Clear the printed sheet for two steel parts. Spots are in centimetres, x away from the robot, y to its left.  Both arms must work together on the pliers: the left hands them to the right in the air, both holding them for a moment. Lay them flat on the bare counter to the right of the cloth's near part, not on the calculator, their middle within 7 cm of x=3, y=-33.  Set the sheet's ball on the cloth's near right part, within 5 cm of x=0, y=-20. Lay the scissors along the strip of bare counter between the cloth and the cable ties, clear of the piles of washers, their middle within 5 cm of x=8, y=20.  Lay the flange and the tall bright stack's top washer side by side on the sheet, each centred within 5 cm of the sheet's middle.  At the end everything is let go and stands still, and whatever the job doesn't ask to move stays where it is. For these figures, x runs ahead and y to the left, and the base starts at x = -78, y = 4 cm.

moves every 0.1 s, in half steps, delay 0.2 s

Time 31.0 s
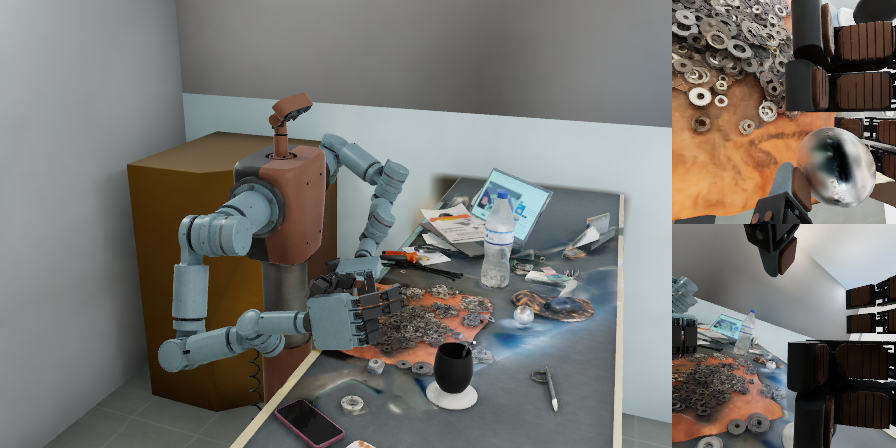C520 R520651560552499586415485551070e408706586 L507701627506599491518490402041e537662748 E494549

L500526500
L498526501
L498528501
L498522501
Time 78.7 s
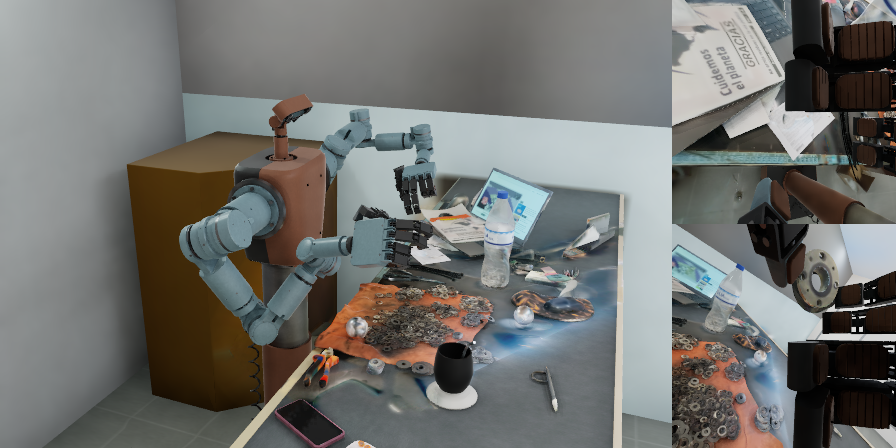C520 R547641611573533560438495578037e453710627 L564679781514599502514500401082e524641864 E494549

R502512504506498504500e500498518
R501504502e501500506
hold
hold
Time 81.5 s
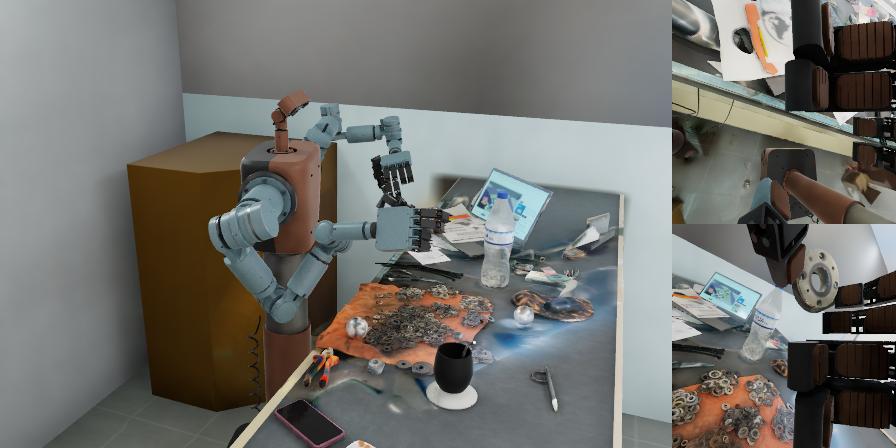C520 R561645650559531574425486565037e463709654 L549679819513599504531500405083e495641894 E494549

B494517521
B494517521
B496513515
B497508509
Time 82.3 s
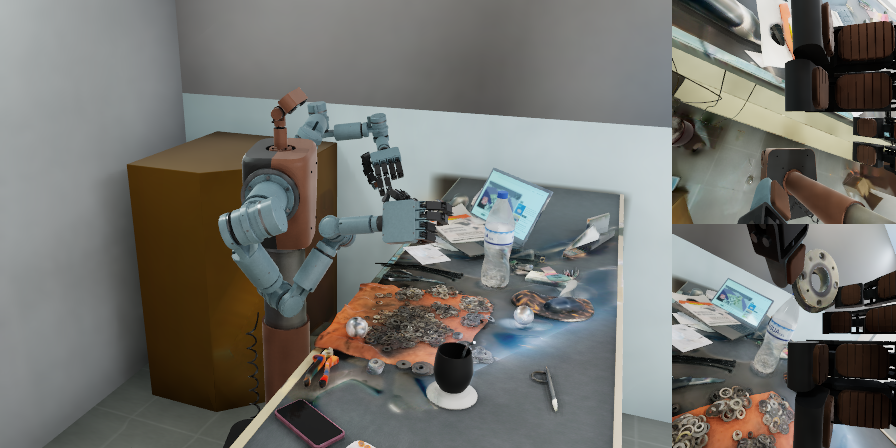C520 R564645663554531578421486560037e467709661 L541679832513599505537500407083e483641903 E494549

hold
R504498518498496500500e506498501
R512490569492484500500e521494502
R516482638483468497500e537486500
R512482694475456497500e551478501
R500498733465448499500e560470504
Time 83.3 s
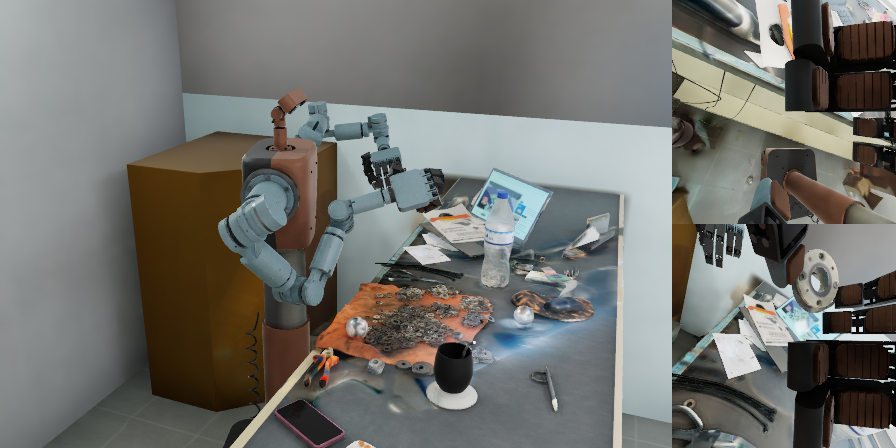C520 R563648733511563577401500514037e484699663 L541679832513599505537500407083e484641903 E494549

R482642637430474498500e559440510
R505644581432486496500e552440512
R526632535437494493500e541444512
R547610498445502493500e533450509
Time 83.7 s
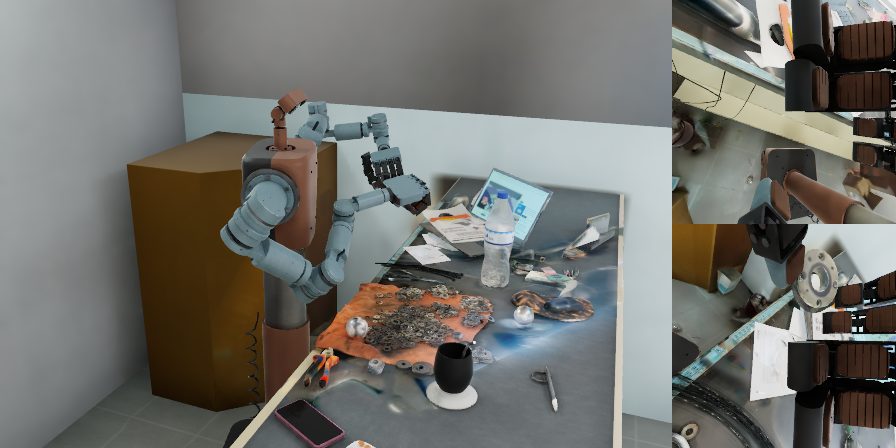C520 R559678764498593536400501492037e497687665 L541679832513599505537500407083e484641903 E494549

R555582478456508493500e526456509
R548552474468508492500e518468506
R530524479483506495500e509484502
R511508492e504496499
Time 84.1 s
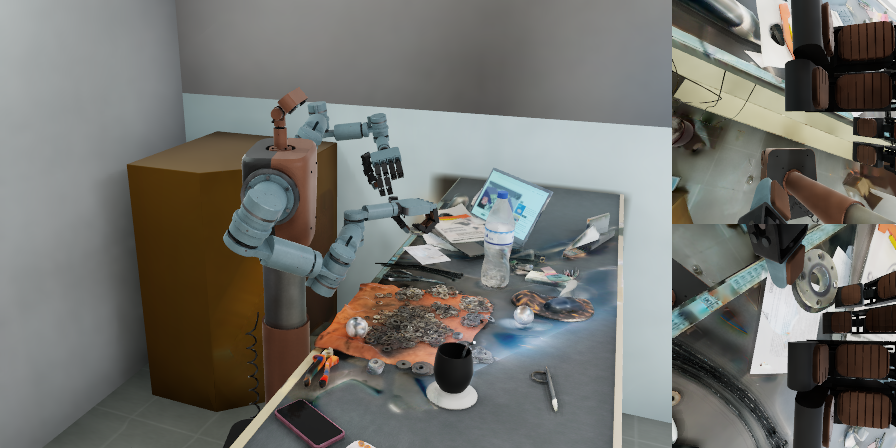C520 R568696762503600505400503494037e503679667 L541679832513599505537500407083e484641903 E494549

hold
hold
hold
hold
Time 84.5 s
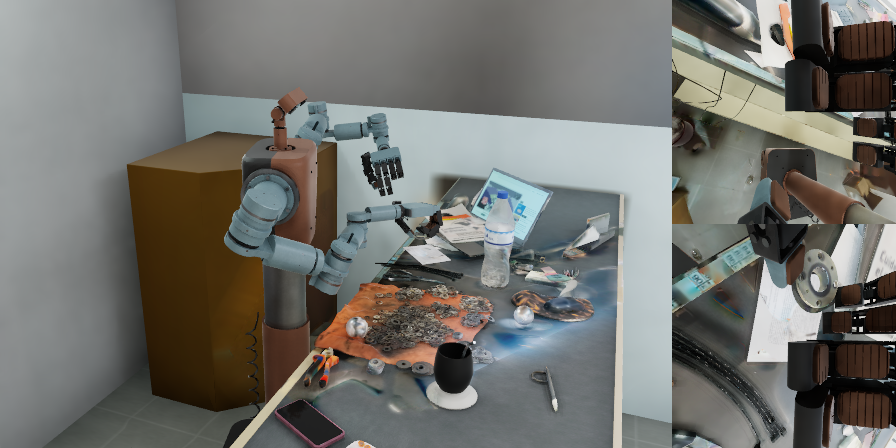C520 R570698760504600500400504495037e503677667 L541679832513599505537500407083e484641903 E494549

R500512500
R500524500
R500530500
R500528500
R500530500
R500530500
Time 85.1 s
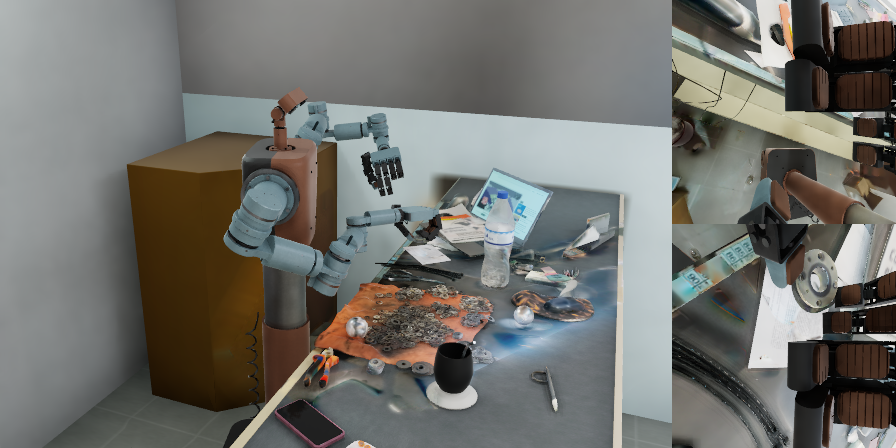C520 R570702761504600500400504495037e502678668 L541679832513599505537500407083e484641903 E494549

R500528498e488518501
R500528498e488518501
R500524500
R502510498500500500535
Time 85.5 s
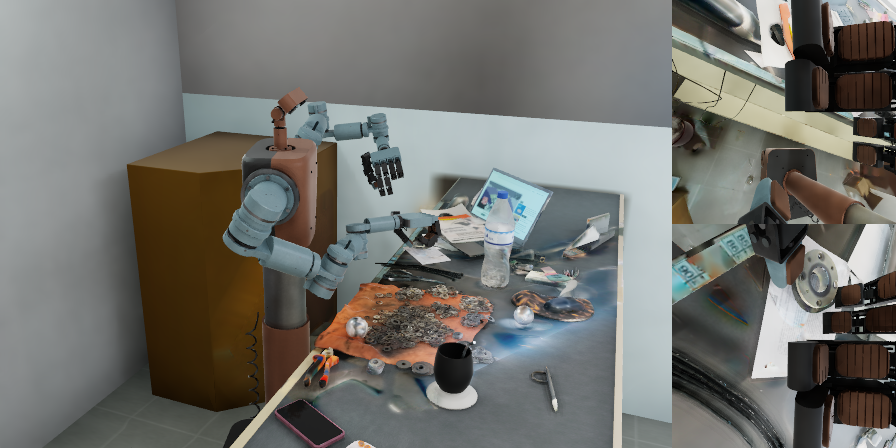C520 R569707761505600500400505495037e501681668 L541679832513599505537500407083e484641903 E494549

R500502500500500500535
R500488500500500500514
R500476500
R498474500
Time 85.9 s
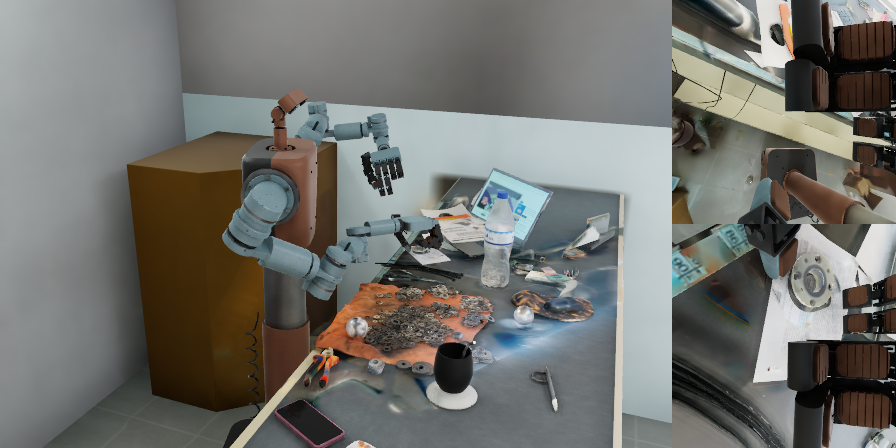C520 R570709761504600500400504495065e500682668 L541679832513599505537500407083e484641903 E494549

R498482500
R500482502
R500476500
R500480500
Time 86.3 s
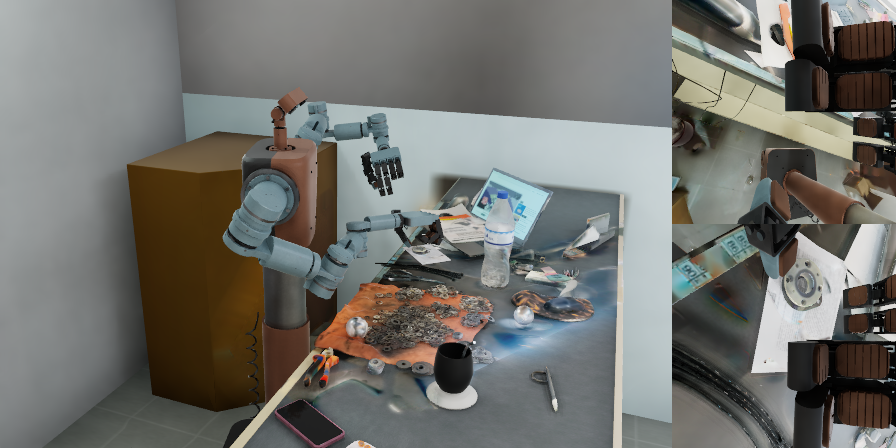C520 R570705760504600500400504495065e501680668 L541679832513599505537500407083e484641903 E494549

R500480502
R500474500
R500478500
R500492500
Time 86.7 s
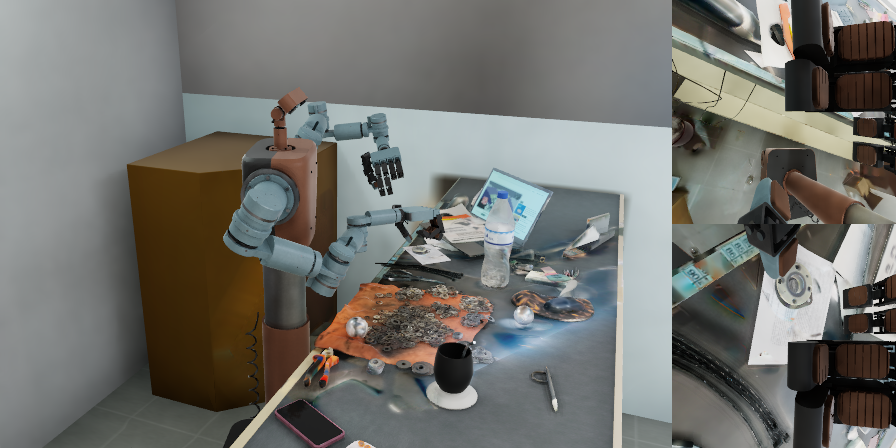C520 R570700760504600499400504496065e502679668 L541679832513599505537500407083e484641903 E494549

hold
hold
hold
R496500503502498500500e500504498
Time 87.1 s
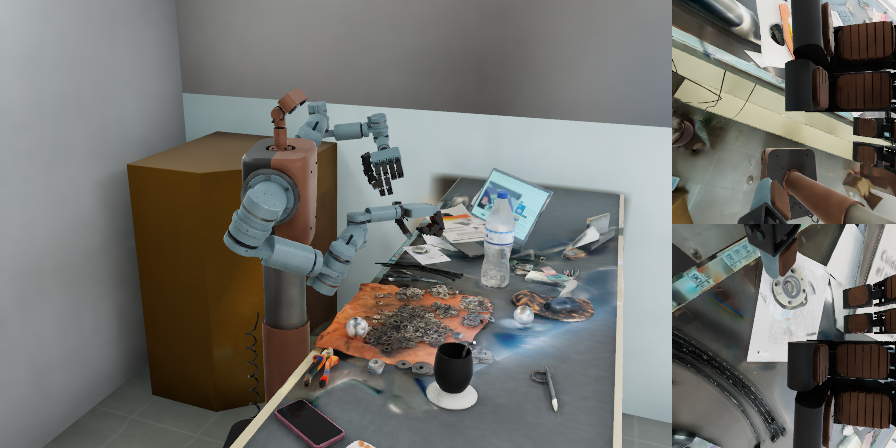C520 R570698760504600500400504495065e503678668 L541679832513599505537500407083e484641903 E494549

R483498508505494503500e495514495
R469494509508492507500e488526492
R459486511514490509500e480538490
R456476505518488508500e472548485
R461462490524490507500e462556484
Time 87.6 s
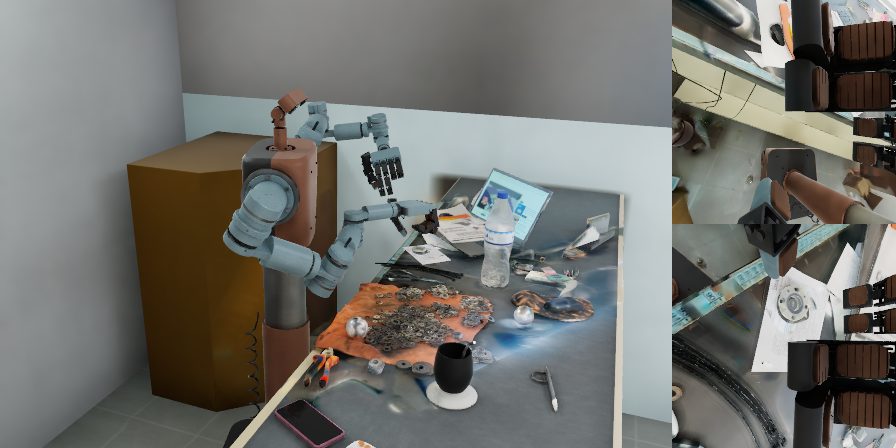C520 R565696763502600505401502490065e500682667 L541679832513599505537500407083e484641903 E494549

R476448464528496504500e451564482
R494440434531504502500e441566482
R512442399531514500500e428566480
R533454354528526496500e419564482
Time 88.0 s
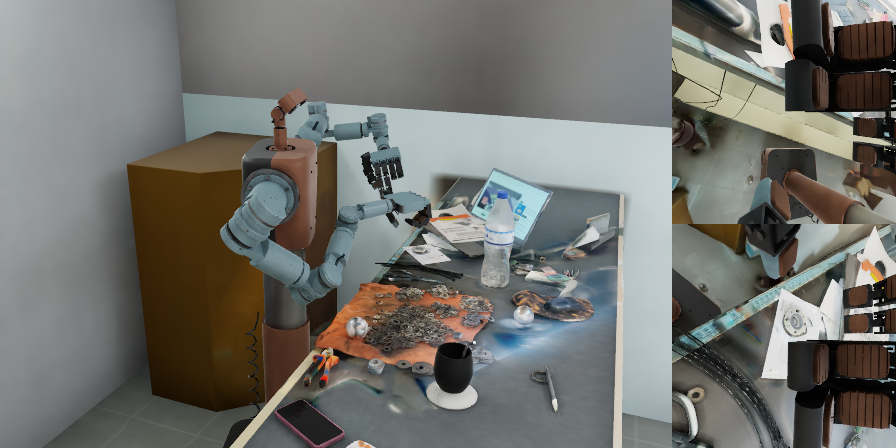C520 R558685758498597522401502485066e491694663 L541679832513599505537500407083e483641903 E494549

R544472309523536493500e406562481
R541500267513546493500e398554480
R525524235505556497500e392544484
R500544216496562499500e389534486
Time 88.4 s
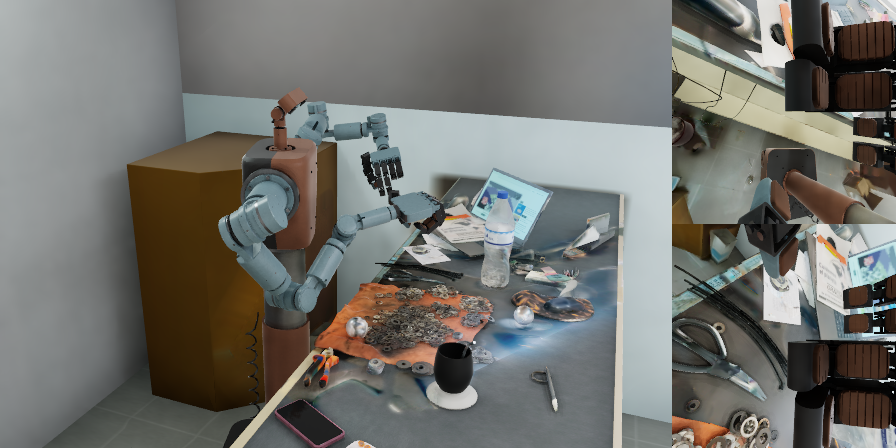C520 R566676722511592538401508508066e473707659 L541679832513599505537500407083e483641903 E494549

R467556211486564503500e389524488
R433560216477562507500e394512489
R406552236471558510500e400504492
R389540270470554512500e411496494
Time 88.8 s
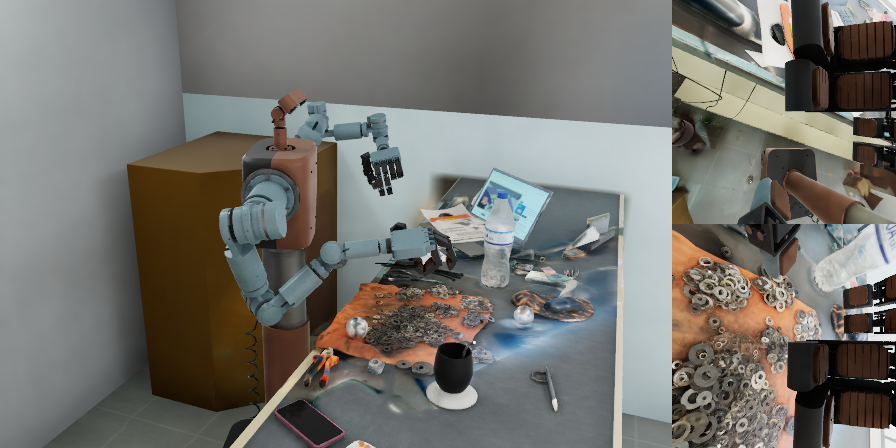C520 R564685660526594522415512551066e451713656 L541679832513599505537500407083e483641903 E494549

R385526309470546514500e423492495
R398514352474536514500e440490498
R422502398481526508500e457492499
R451500443489516506500e473494499
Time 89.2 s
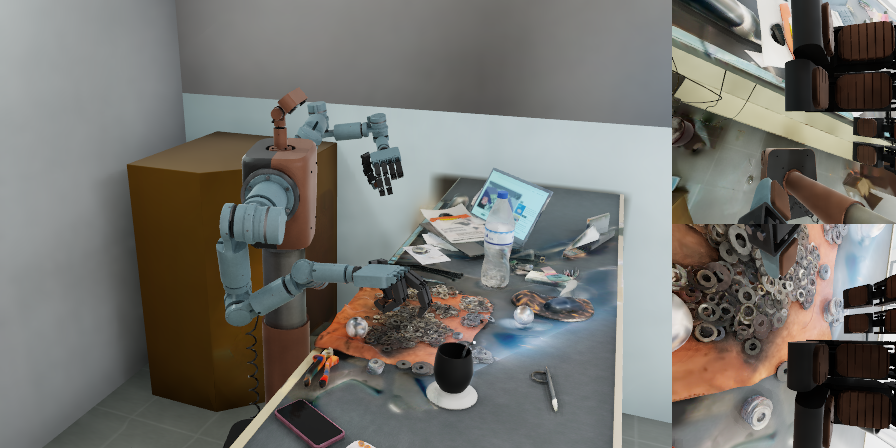C520 R541692613520598491438520576066e433713655 L541679832513599505537500407083e483641903 E494549

R481502479495506503500e492498500
hold
hold
hold
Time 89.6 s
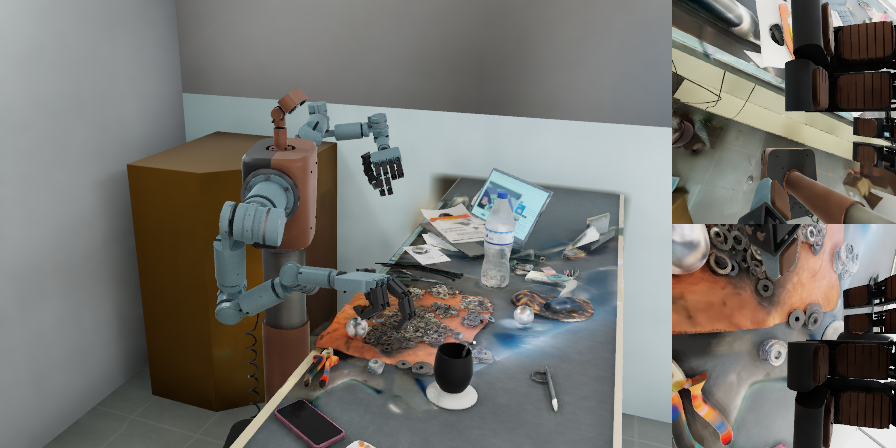C520 R532692602515597481445524580066e427712655 L541679832513599505537500407083e484641903 E494549

hold
R494508489500498502500e488500484
R473522459e458496454
R450526429501496504500e427486427
R439516413499494504500e418474413
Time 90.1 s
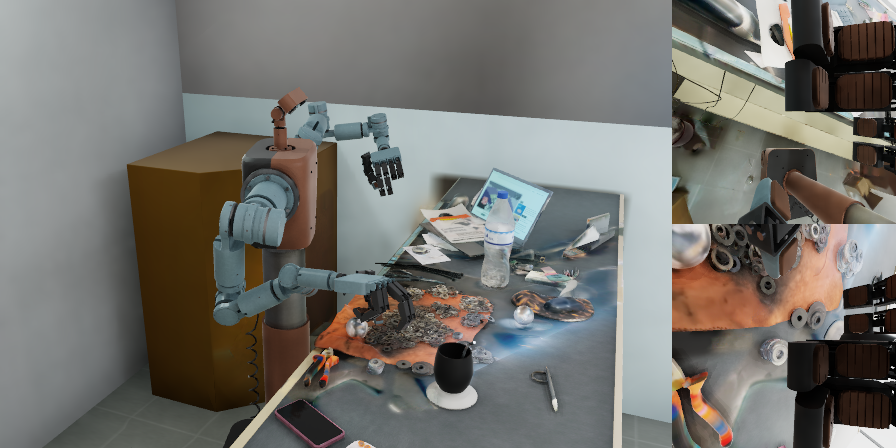C520 R531693600515597483444523580066e425711652 L541679832513599505537500407083e484641903 E494549

R445496424498494500500e426466421
R463490449e452474447
R486494481e483490479
R497498496
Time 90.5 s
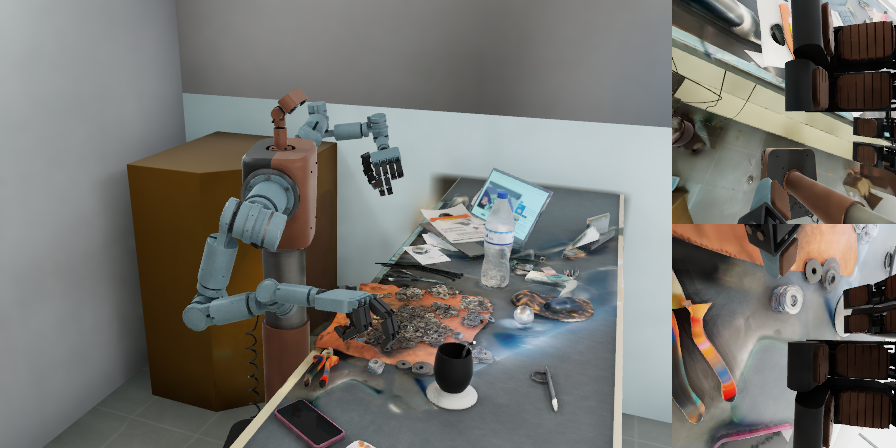C520 R519695583514597482441523577066e410706637 L541679832513599505537500407083e484641903 E494549

hold
hold
hold
R503510497500500500485
R507520496500500500485
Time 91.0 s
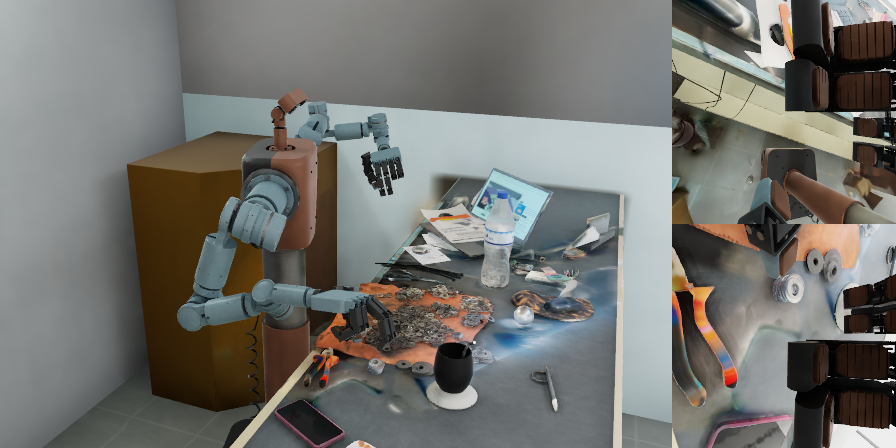C520 R518695583514597482441523577066e408705635 L541679832513599505537500407083e484641903 E494549

R507520496
R505518497
R503514497
R503512497
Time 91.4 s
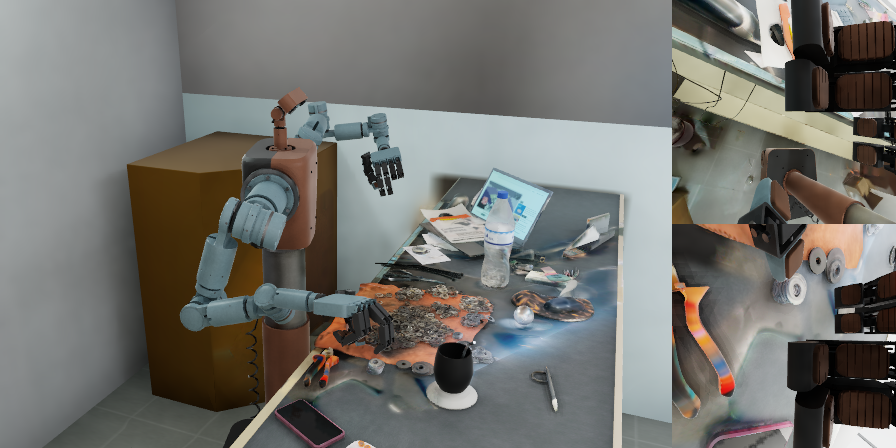C520 R520698583514597482440523577050e409706636 L541679832513599505537500407083e484641903 E494549

R505512497500502500500
R505512497
R504512499
R502510500
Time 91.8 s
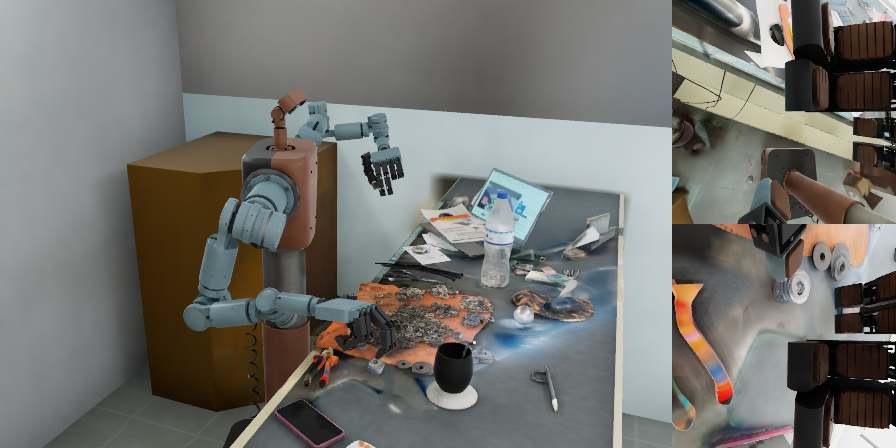C520 R521700582514597482441523577050e411708639 L541679832513599505537500407083e484641903 E494549

R503510497
R503508497
R502508498
R502508500500502502500
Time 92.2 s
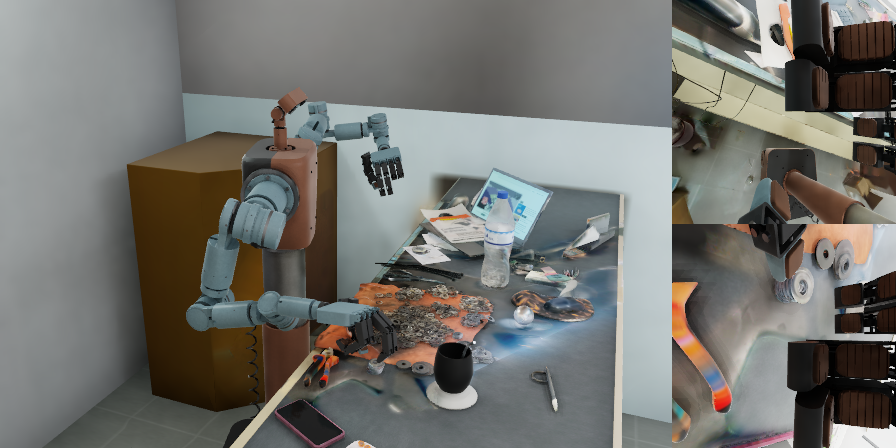C520 R521702582514597482441523578050e412708640 L541679832513599505537500407083e484641903 E494549

R502504500
R500502500
R500506500
R500506500
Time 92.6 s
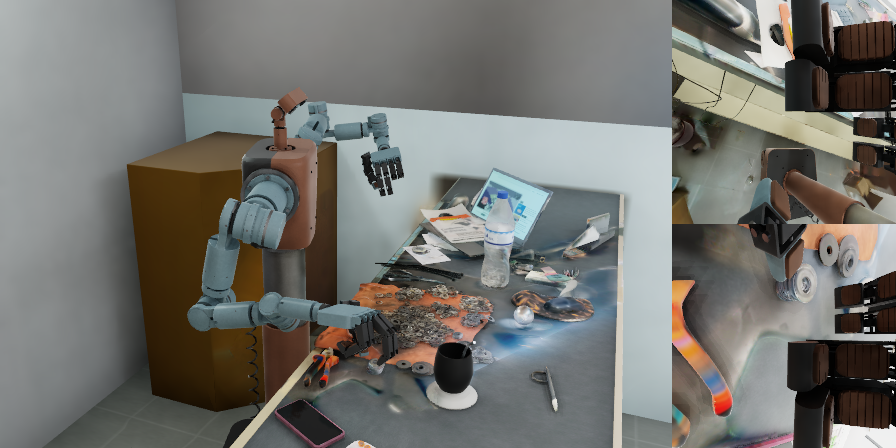C520 R522704581513598482442522578050e413709641 L541679832513599505537500407083e484641903 E494549

R500506500
R500506500
R500506500
R500504500
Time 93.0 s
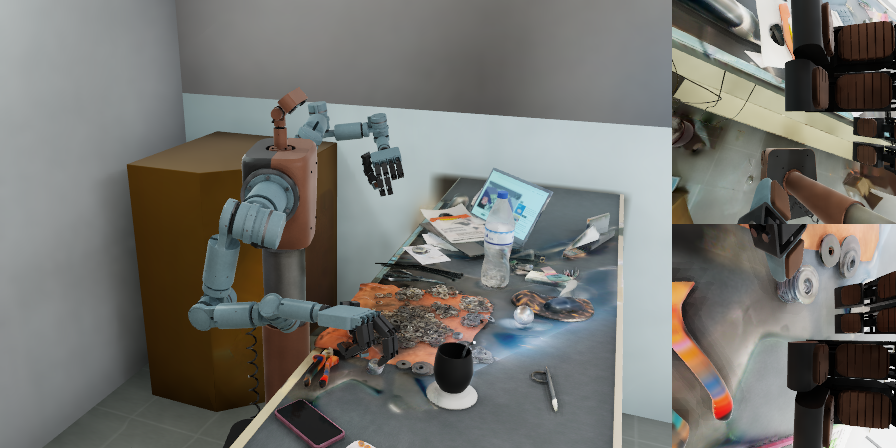C520 R522704581513598482442522578050e413709642 L541679832513599505537500407083e484641903 E494549

R500504498
R500506498
R500506500
R500506500
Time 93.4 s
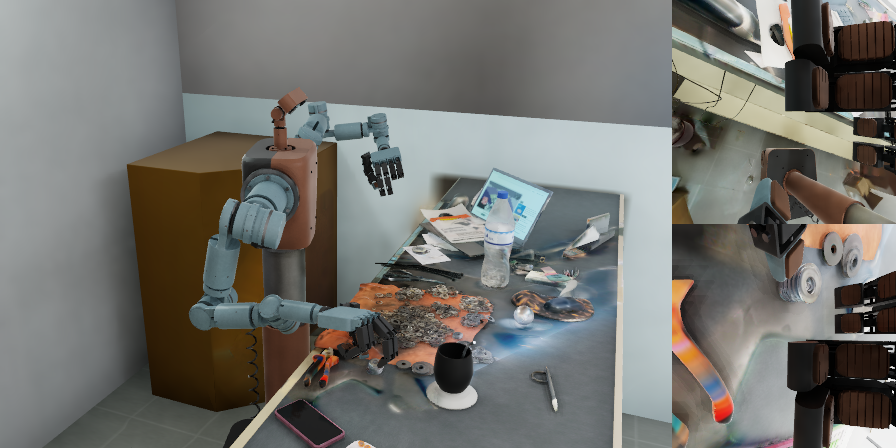C520 R522706581513597482442522578050e414709643 L541679832513599505537500407083e484641903 E494549

R500504500
hold
hold
hold
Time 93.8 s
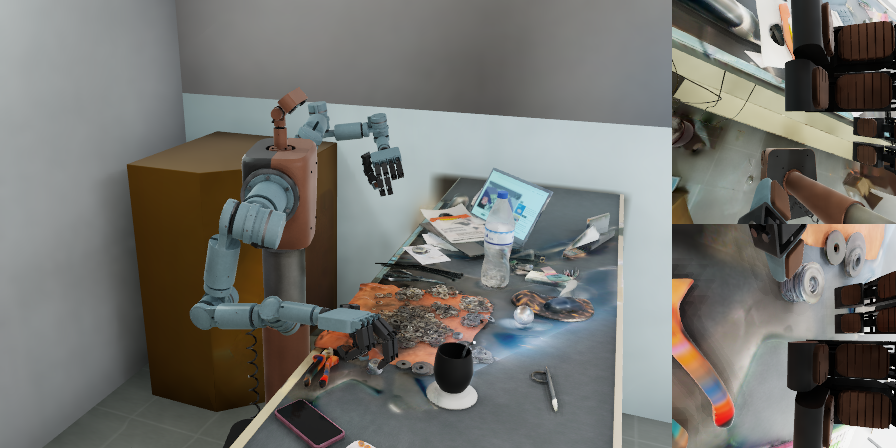C520 R522706581513598482442522578050e414709643 L541679832513599505537500407083e484641903 E494549

hold
R500504500
R500506498
R500506498
R500504500
R500504500
R500506498
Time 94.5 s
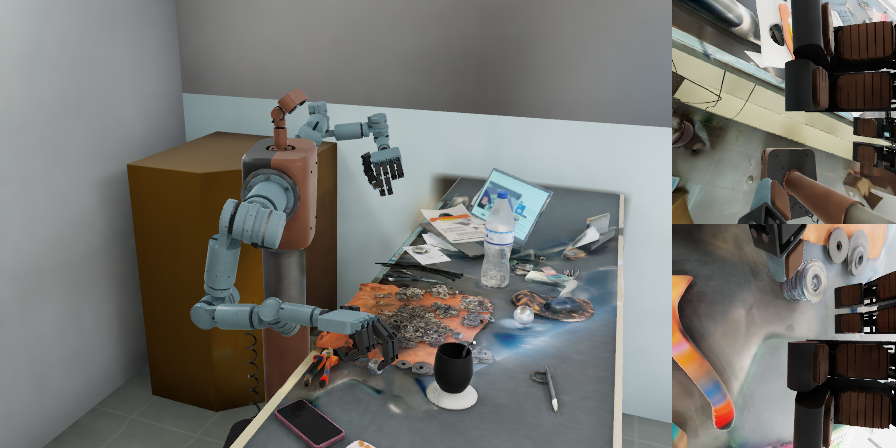C520 R522707581513597482442522578050e414709644 L541679832513599505537500407083e484641903 E494549

R500506498
hold
hold
hold
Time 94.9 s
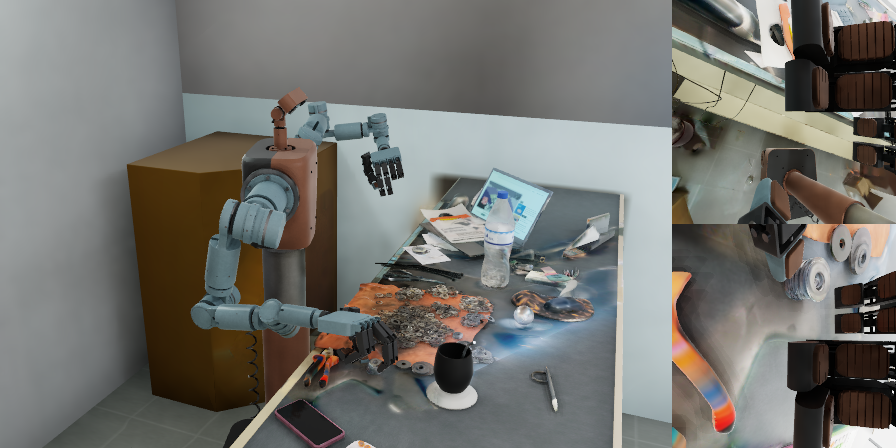C520 R522708581513597482442522578050e414709644 L541679832513599505537500407083e484641903 E494549

hold
hold
R500498500
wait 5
R500498502
hold
hold
hold
hold
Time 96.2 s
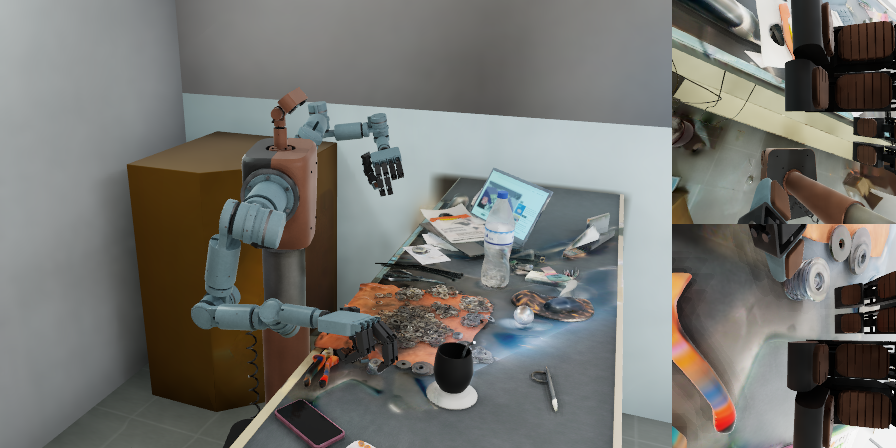C520 R522708581513598482442522578050e414709644 L541679832513599505537500407083e484641903 E494549

R500500500500500500482
R500500500500500500482
hold
hold
hold
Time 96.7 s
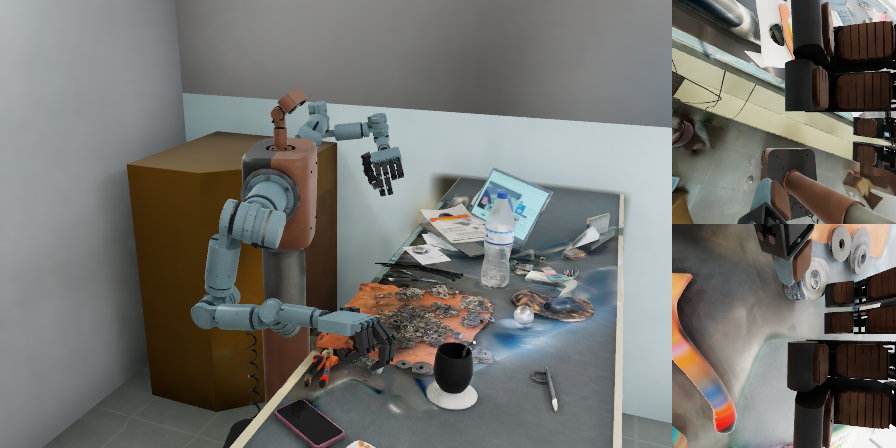C520 R522708581513598482442522578031e414709644 L541679832513599505537500407083e484641903 E494549

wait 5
R500504500
R500506500
R500504500500500500494
R500502500500500500494
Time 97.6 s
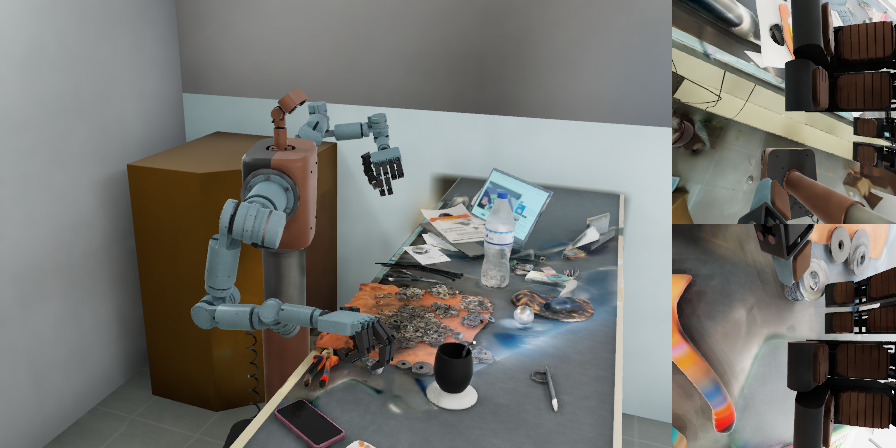C520 R522708581513597482442522578031e414709645 L541679832513599505537500407083e484641903 E494549

hold
hold
hold
hold
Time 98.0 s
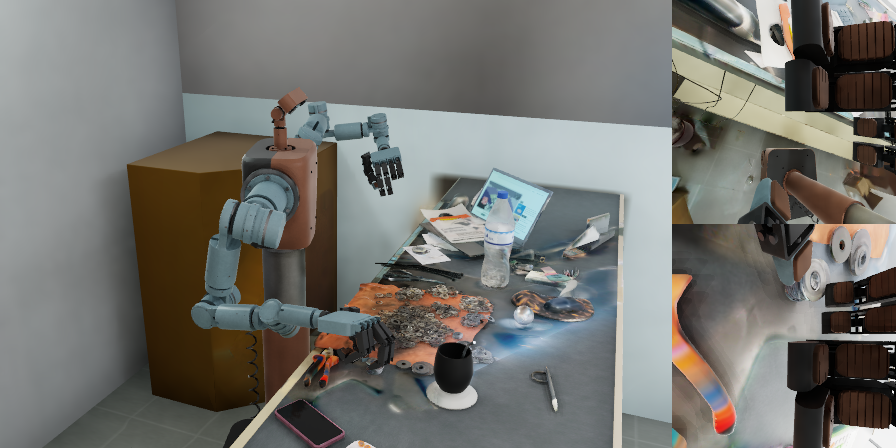C520 R522708581513597482442522578028e414709645 L541679832513599505537500407083e484641903 E494549

R500498500
R500494500
R500492500
R500494500
R500484500
R500474500
R500476500
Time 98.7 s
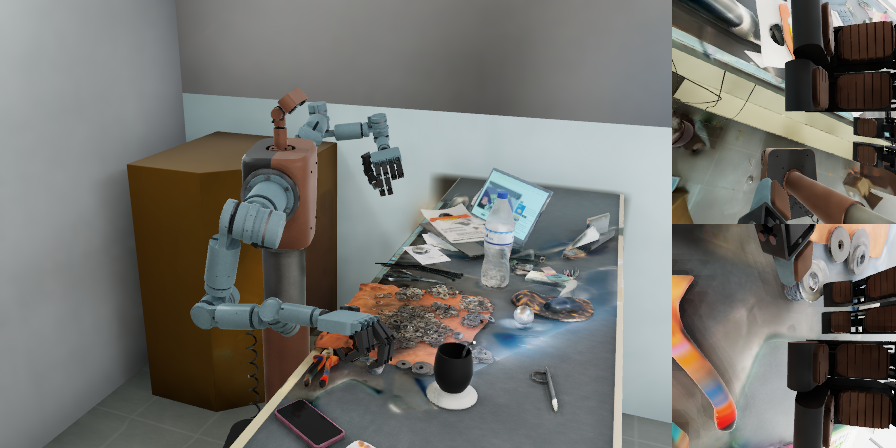C520 R522707581513598482442522578027e414709644 L541679832513599505537500407083e484641903 E494549

R500478500
R500474500
R500476500
R502488500
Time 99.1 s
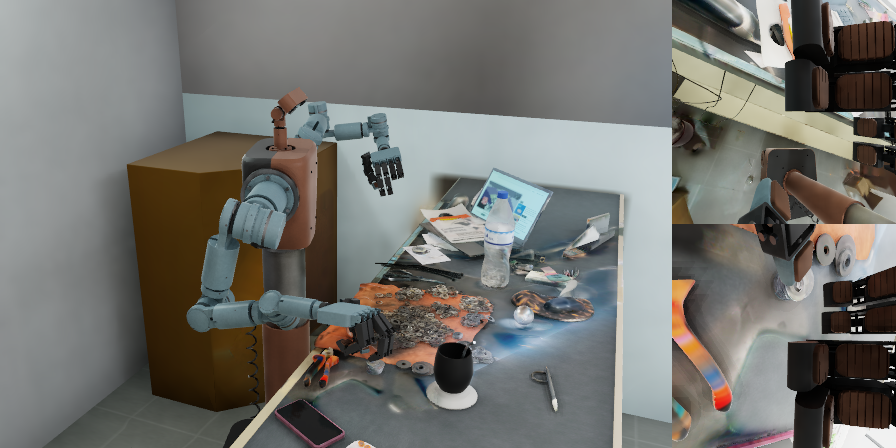C520 R521702581513598482442522579027e413708639 L541679832513599505537500407083e484641903 E494549

hold
hold
hold
R498506502500508498526
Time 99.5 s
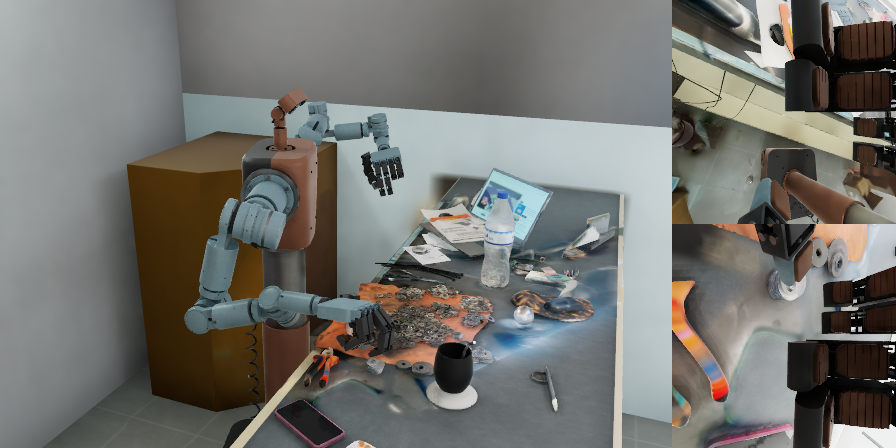C520 R522699581513598482442522578027e413708636 L541679832513599505537500407083e484641903 E494549

R498512502500514498526
R498516502502514500511
R498510502502508500500
R500508502502508498500
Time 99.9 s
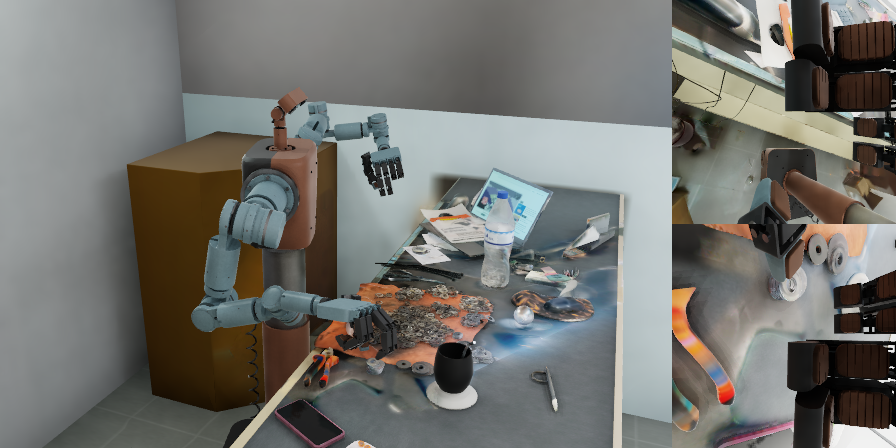C520 R521700581512597480447523582049e416710643 L541679832513599505537500407083e484641903 E494549

R498510500500510500500
R498510500502510500500e517502531
R500508502502510498500
R500510500500508500500
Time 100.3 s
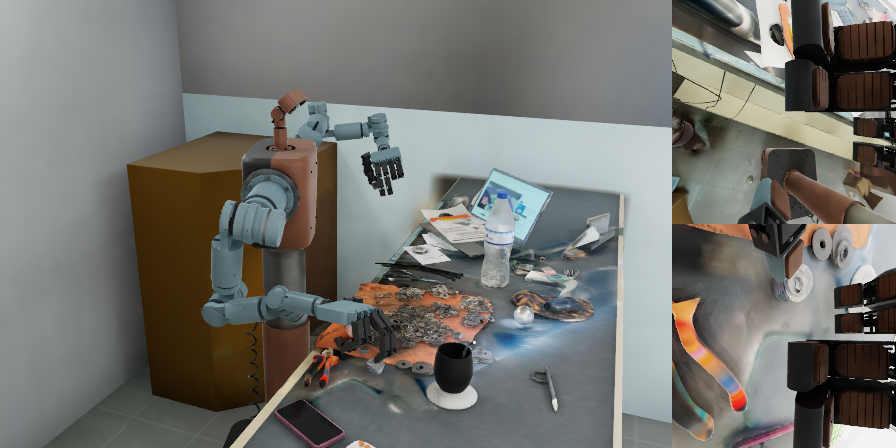C520 R521702581512597480453523585050e421711651 L541679832513599505537500407083e484641903 E494549

R500508500
R500508500
R500506500
R500506500
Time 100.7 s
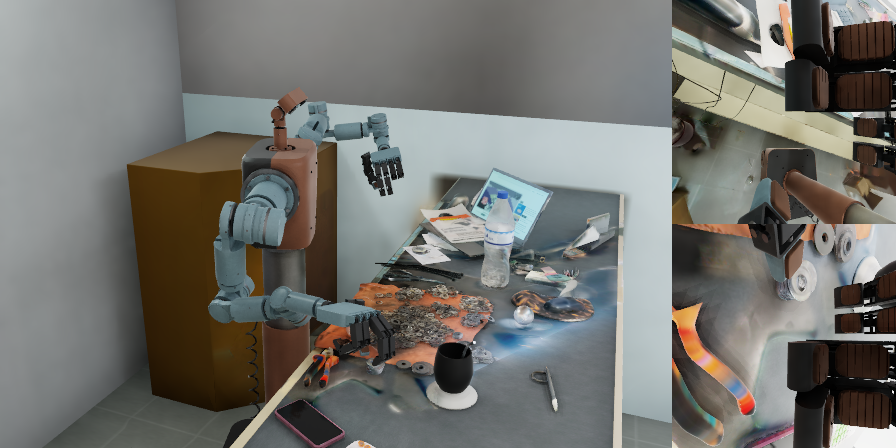C520 R521704581511597480457523587050e424711657 L541679832513599505537500407083e484641903 E494549

R500506500
R500506500
R500504500
R500504500
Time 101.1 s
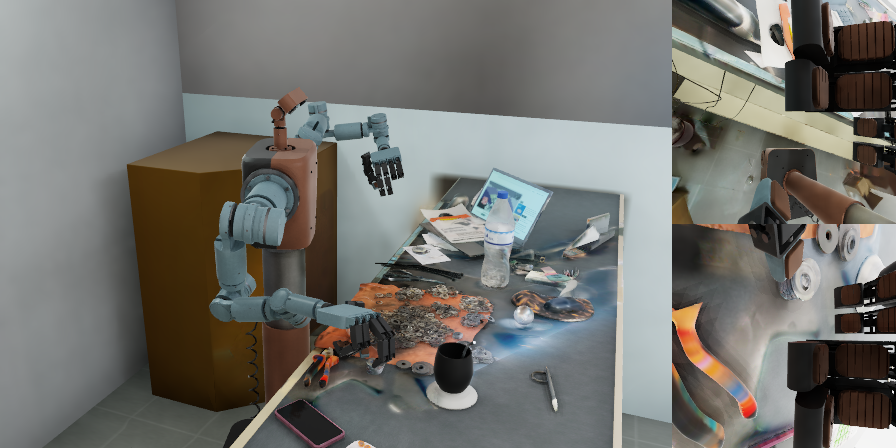C520 R521705581511597480457523587050e424711658 L541679832513599505537500407083e484641903 E494549

R500506500
R500506500
R500504500
R500504500
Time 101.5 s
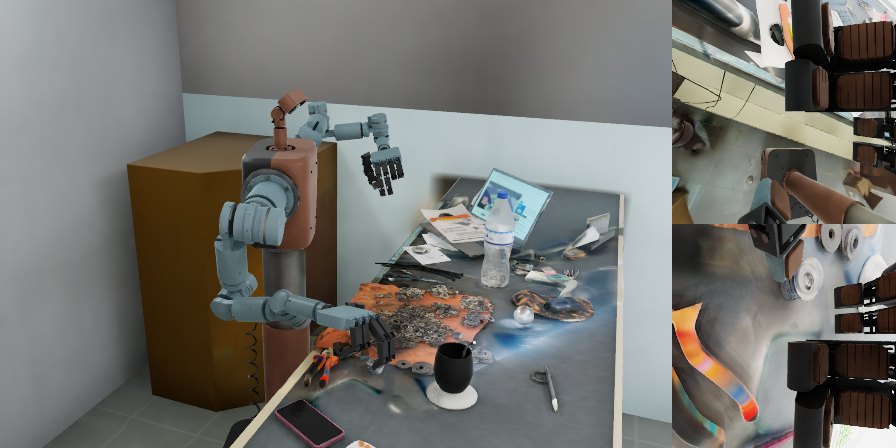C520 R521706581511597480457523587050e425711659 L541679832513599505537500407083e484641903 E494549

R500506500
hold
Re494500493
Re492500491
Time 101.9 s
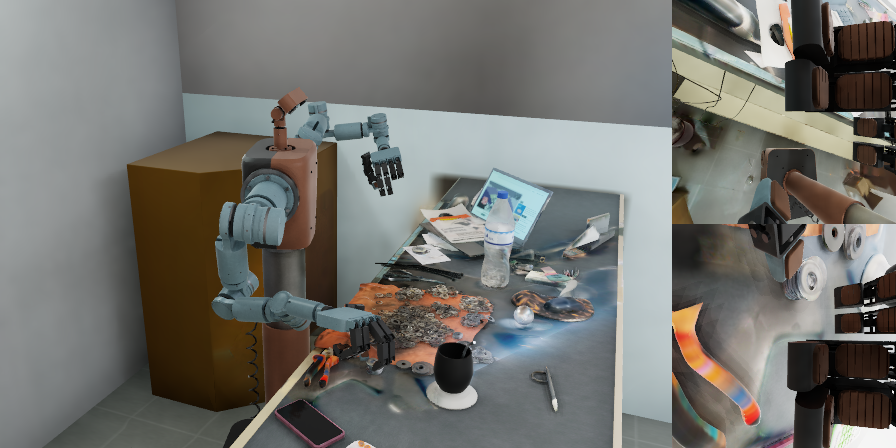C520 R521707581511597480457523587050e425711660 L541679832513599505537500407083e484641903 E494549

hold
hold
hold
hold
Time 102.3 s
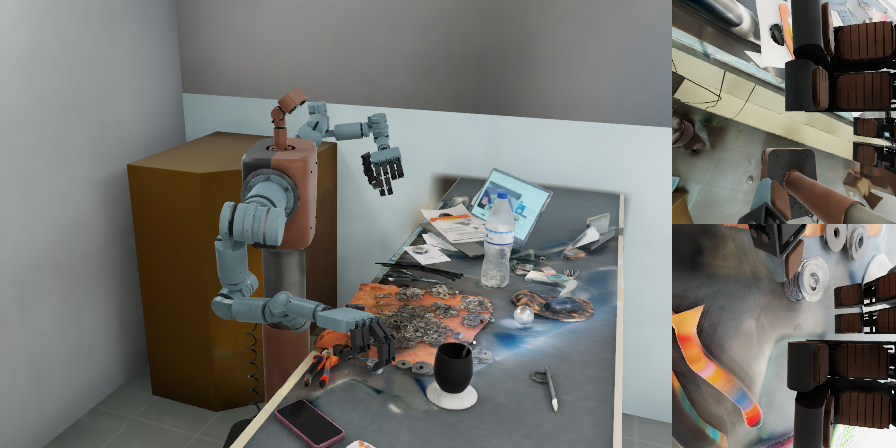C520 R521707581511597480457522588050e425711660 L541679832513599505537500407083e484641903 E494549

hold
hold
hold
R500502500
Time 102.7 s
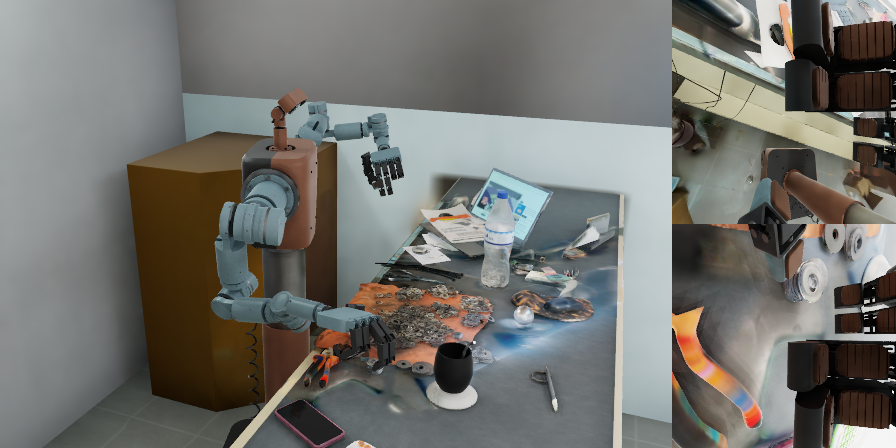C520 R521707581511597481457522588050e425711660 L541679832513599505537500407083e484641903 E494549

R500504498
R500506498
R500506498
R500504498
